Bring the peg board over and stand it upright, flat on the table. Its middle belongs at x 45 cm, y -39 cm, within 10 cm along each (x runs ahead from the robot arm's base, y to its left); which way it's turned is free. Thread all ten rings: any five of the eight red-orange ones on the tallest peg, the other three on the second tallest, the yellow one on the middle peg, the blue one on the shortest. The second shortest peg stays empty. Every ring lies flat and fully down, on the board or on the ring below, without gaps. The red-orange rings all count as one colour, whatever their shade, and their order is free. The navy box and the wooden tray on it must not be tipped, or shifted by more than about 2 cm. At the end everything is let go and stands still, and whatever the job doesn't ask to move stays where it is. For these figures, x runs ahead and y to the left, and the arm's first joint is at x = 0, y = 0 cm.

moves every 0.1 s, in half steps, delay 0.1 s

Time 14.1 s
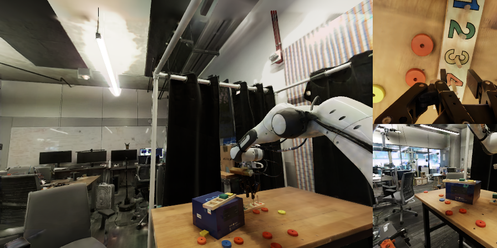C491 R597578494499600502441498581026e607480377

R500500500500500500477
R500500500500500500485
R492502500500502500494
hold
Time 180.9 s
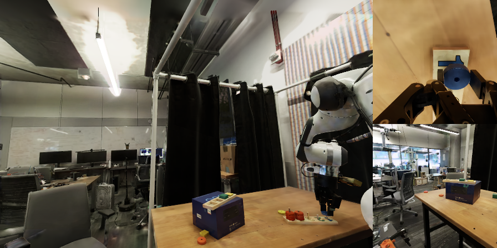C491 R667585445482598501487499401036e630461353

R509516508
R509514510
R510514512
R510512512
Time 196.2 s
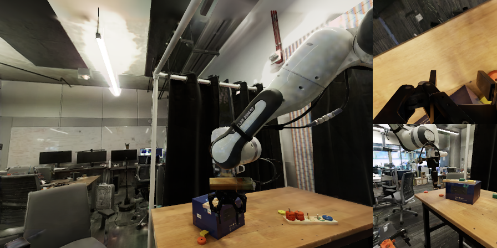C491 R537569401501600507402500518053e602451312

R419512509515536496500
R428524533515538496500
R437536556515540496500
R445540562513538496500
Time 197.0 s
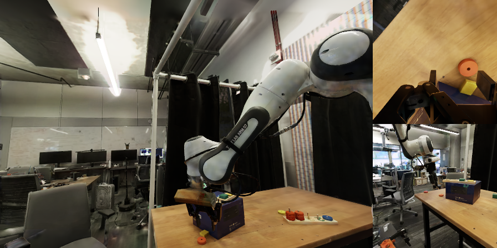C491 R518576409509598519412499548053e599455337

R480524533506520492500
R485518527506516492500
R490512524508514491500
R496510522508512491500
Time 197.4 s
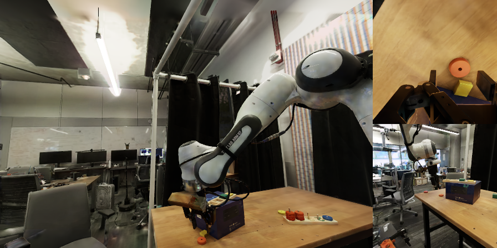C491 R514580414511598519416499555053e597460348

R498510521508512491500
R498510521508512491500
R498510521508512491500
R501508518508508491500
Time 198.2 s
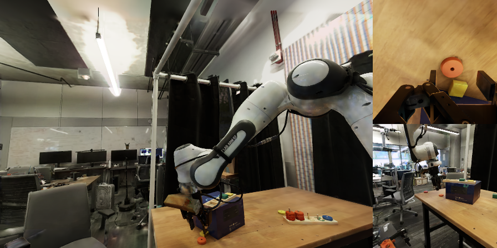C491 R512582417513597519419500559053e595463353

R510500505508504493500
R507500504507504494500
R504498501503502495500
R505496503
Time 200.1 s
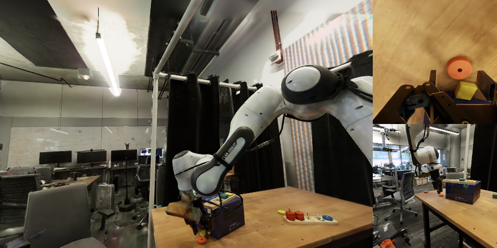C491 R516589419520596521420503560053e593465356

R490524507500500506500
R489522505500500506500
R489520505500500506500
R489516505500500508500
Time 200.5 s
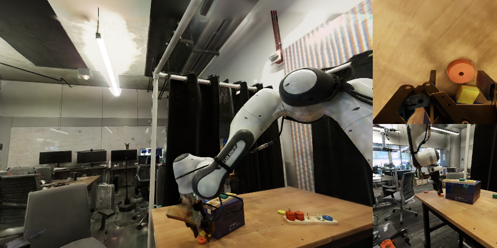C491 R516591419520596521420503561053e593466357

R487512504500500508500
R487508504500500506500
R488508501502500506500
R488506501
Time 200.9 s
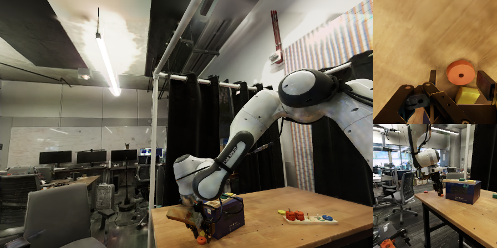C491 R516592420519596521421502561053e592467358

R488506501
R492506500
R496506501
hold
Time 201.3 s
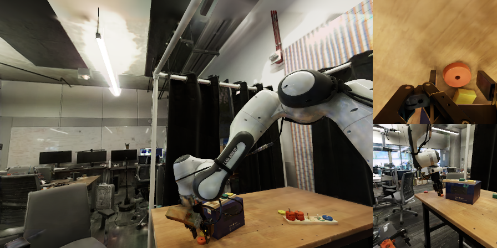C491 R515592420517596522421501561053e592467358

hold
hold
hold
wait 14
R502496499500500500460
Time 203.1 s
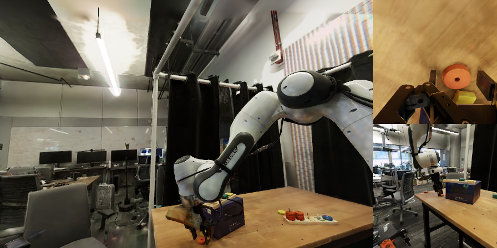C491 R514593420517596522420500561053e592467358

R502496499500500500460
R502498499500500500460
R501498498500500500460
R501500498498500501464
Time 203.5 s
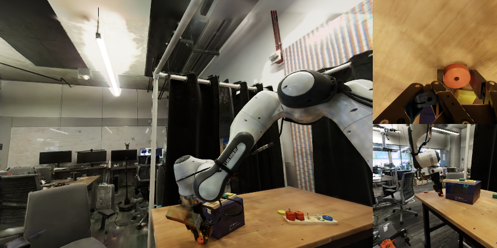C491 R515593420517596522420500561037e592467358

R499500498498500501464
R500500500498500501464
hold
hold
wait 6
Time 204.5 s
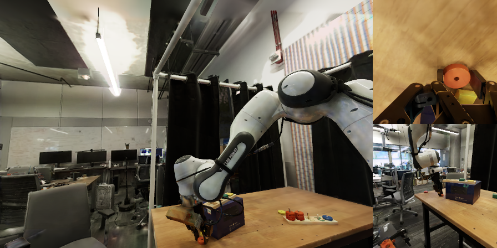C491 R515593420517596522421500561037e592467358

hold
hold
R495488497
R494474493
R490444486
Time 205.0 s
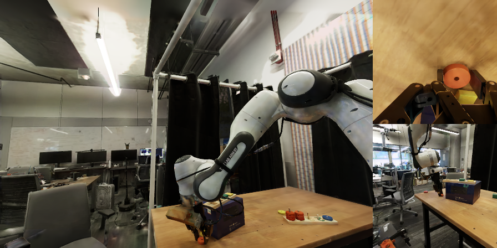C491 R515593420517596521421500561037e593466357

R488418479500496500490
R503410462498488501490
R522410448496480499490
R548432430493472498490
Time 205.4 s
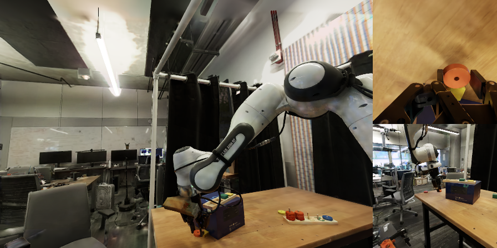C491 R511581416511597519418498557037e595462350

R564450421492464500490
R560470435494470500490
R573478441494466502490
R577478444492460502490
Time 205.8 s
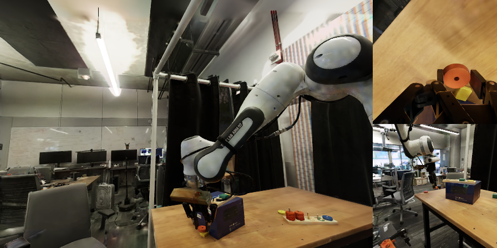C491 R516575406507599515411500545037e598456337

R592480465490454503490
R604480486492452502490
R584482501496464501490
R582486511496466501490
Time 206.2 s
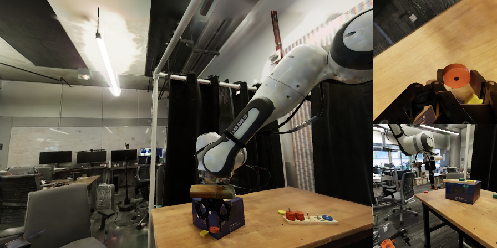C491 R529573402502600508403500522037e601452322

R581490514492464500490
R568494512492468500490
R575494514491466498490
R578494511489462497490
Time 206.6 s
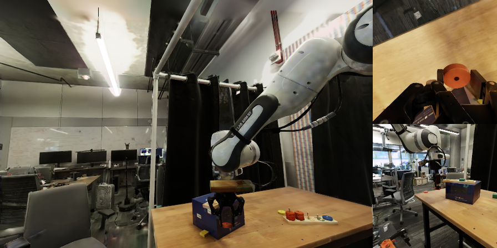C491 R539572405499600505400499509037e602451317

R568494505489466497490
R574492505491464496490
R578490504493462496490
R573492502494464495490
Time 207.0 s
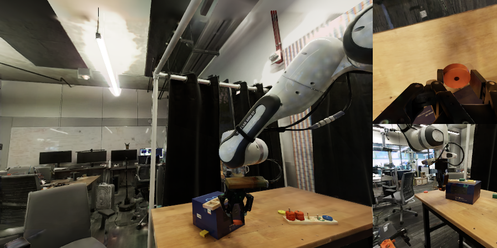C491 R552572409498600502401498489037e605451315

R578490502494462495490
R583490505496460495490
R576492503496464495490
R583492505496464495490
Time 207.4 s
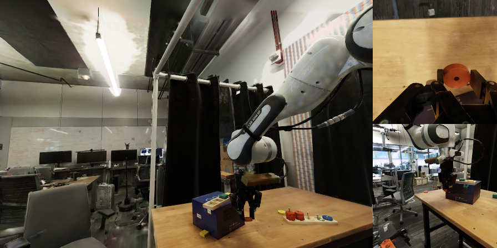C491 R562571412498600502404499473037e606451314

R587492506494460495490
R578492504494464495490
R584492509496462495490
R587494512496460495490
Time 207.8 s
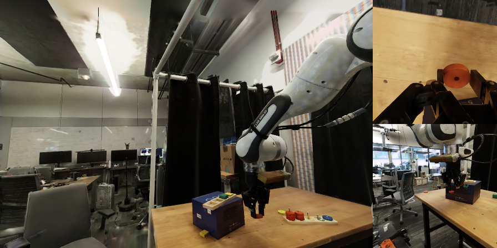C491 R574570415498600502410499457037e608451312

R578496509496462493490
R582498518496462493490
R583498526496458493490
R572500525496462493490
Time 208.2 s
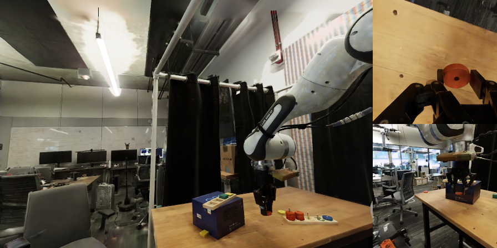C491 R586569419497600502421499439037e610450313

R573502537496462495490
R570506548499460498490
R560508549499464498490
R563510559502462501490
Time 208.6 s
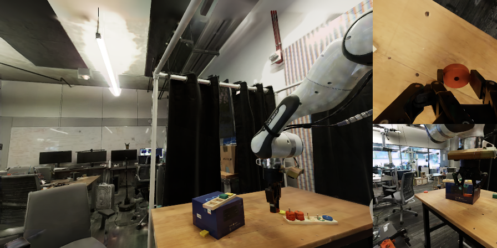C491 R596568423496600503431500427037e612450314

R565512565504460505490
R554514557504466505490
R555514561503466510490
R558516564503462512490
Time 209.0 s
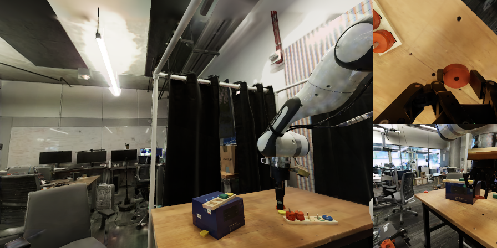C491 R606569430492599506447501415037e614451320

R546514559503468510490
R554516563503466512490
R557516567503462512490
R548516557501466510490
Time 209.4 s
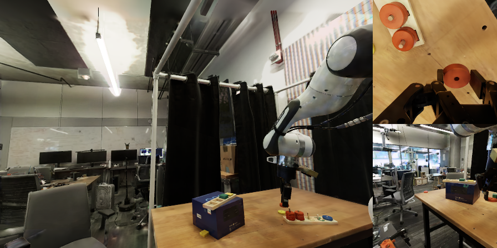C491 R615569438484598509462502408037e616451326

R550518556499466511490
R546518551495468512490
R541518548495468512490
R530516539494476508490
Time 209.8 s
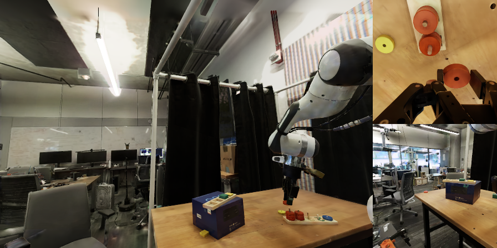C491 R622569444478597509474503404037e618452332

R524520533493480506490
R517524524491484505490
R514524521491486505490
R513524517491488505490
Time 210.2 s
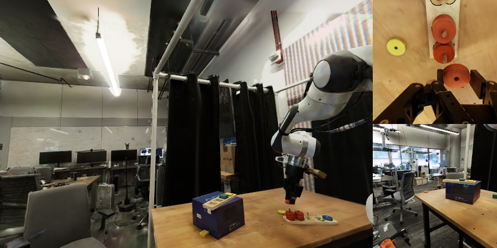C491 R627571448475597508482504402037e620454338

R513522515493490504490
R510520512493492504490
R507522510493492504490
R506524507492494502490
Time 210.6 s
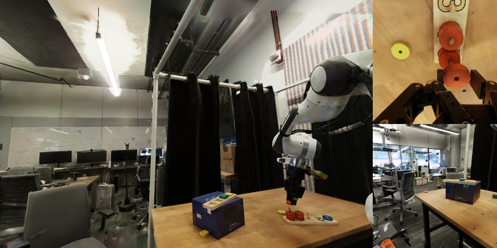C491 R630572450474596507485504401037e620455342

R506524507492494502490
R501520504490496503490
R499516504492496502490
R497514503492496502490
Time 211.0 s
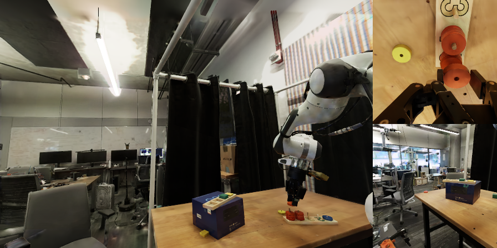C491 R631574450473596507486503401037e621456343

R496512501492496502490
R496512501492496502490
R496512501492496502490
R497512503494498502490
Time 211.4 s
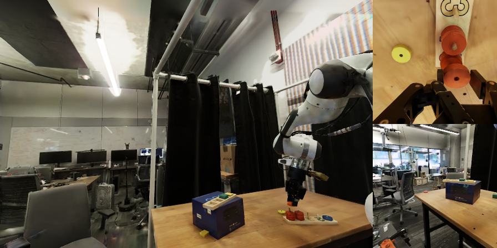C491 R630574450473596505487502401037e621456344

R499510502
R501506502
hold
hold
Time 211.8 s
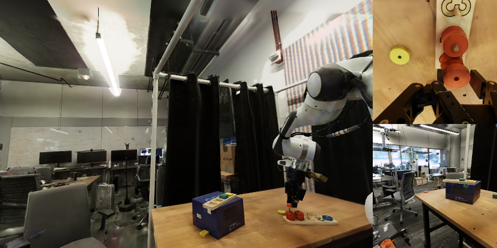C491 R630576451472596504487500401037e621457346

R499496498
R499496496
R499498496
R499498496
R499498496
R499498496
R499498496
R499498496
R499498496
R499498496
R499498496
R499500496
R499500496
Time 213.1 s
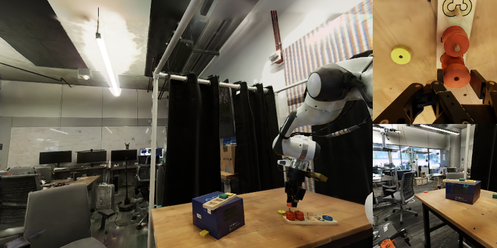C491 R631575451472596504487500401037e621457346

R499500496
hold
hold
hold
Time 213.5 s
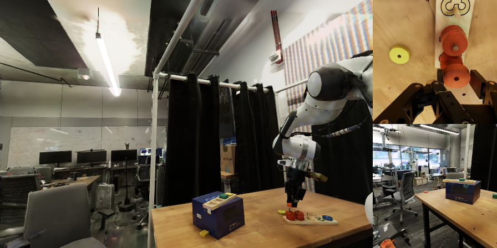C491 R630575451472596504488500401037e621457346

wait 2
R496504501
R490506503
R486508502
R483510505
R487508506
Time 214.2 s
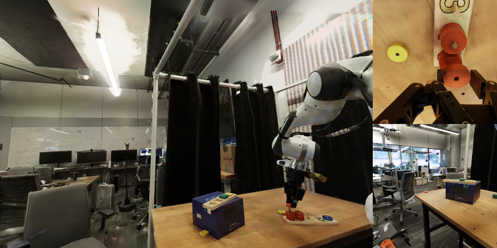C491 R629576450472596503489500401037e621457346

R492508507
R496510507
R498508509
R499508511
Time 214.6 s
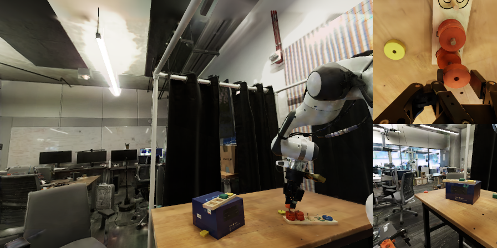C491 R628576450472596502489499401037e621457346

R499506511
R499506511
R499506511
R499506511
R499506511
R498506509
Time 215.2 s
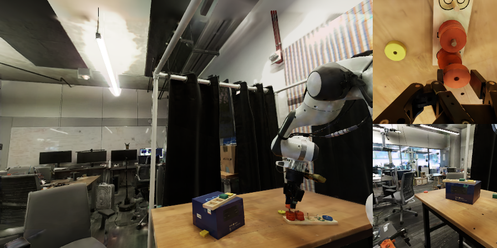C491 R628576450472596503489500401037e621457346

R498504507
R497504505
R499504504
R501502502
